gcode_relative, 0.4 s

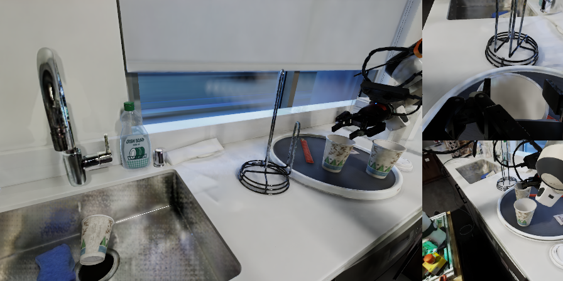R 564 -107 156, 1 91 -42, 100 -1 1, 59. Camera 146 547 392, 84 -36 -41, -37 -93 5

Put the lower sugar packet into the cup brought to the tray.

G91 G1 X16.4 Y-44.6 Z-12.9 A-14.1 B0.0 C-3.5 S67.3
